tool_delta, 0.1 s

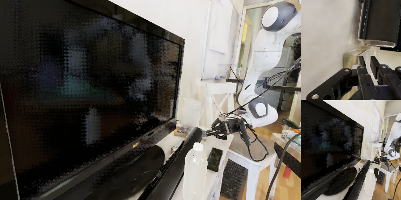R 348 363 787, -89 43 15, -42 -91 7, 16. Camera 410, 1 22 98, 100 -4 0

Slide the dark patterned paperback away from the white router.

R504484494498500500501
